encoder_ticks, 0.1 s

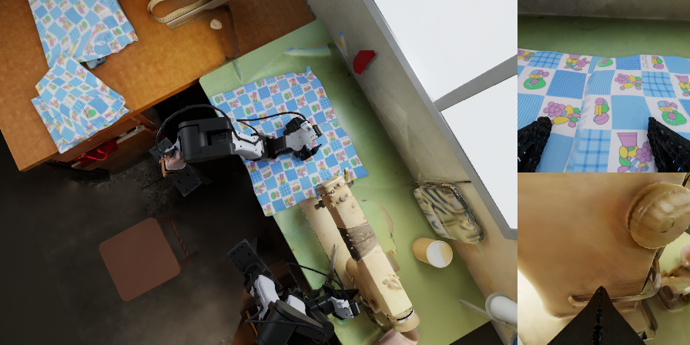R joints -69 100 11 68 -47 -17, 224 -472 64, 91 -33 -26, -34 -94 3, 0. L joints -31 118 52 34 -17 -11, 452 18 24, 84 -16 -52, -19 -98 1, 94. Camera 163 -49 1065, 6 7 -100, 79 -62 0
1263,3191,2171,2825,1513,1854,0,1697,3390,2638,2431,1849,1926,94

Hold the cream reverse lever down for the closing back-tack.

1263,3199,2170,2809,1518,1855,0,1685,3365,2594,2430,1830,1915,94
